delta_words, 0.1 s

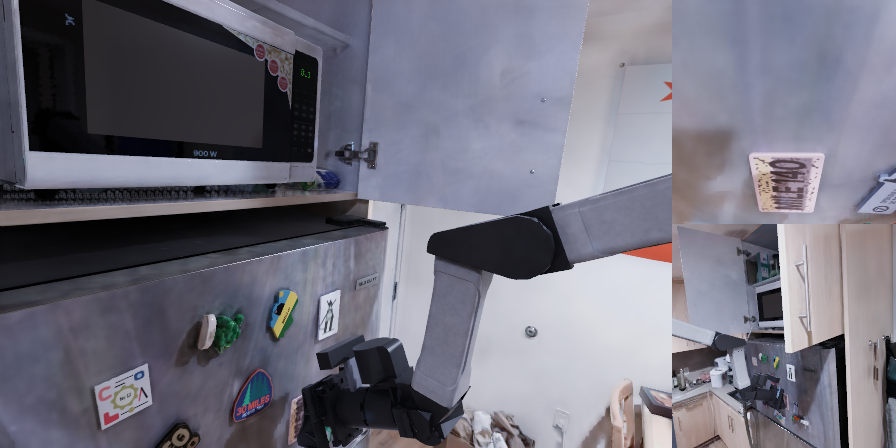R -9 458 557, -70 43 57, 64 4 77, 62. Camera 69, 1 17 99, 100 -6 0

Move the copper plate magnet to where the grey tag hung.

R left 9 up 4 away 9 tipaway 0
